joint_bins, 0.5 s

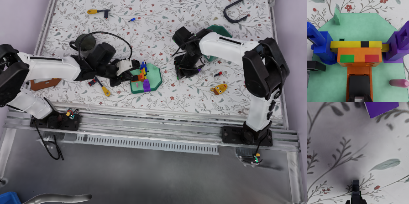R joints 43 116 79 -51 -14 101, 246 -113 25, -13 19 -97, -85 -53 1, 10. L joints -44 90 36 3 21 23, 213 105 45, 17 -66 -73, -97 -25 0, 10. Camera -154 -21 854, 31 2 -95, 8 -100 1

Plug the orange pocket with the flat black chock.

128 128 128 128 128 128 0 127 133 131 126 124 130 0
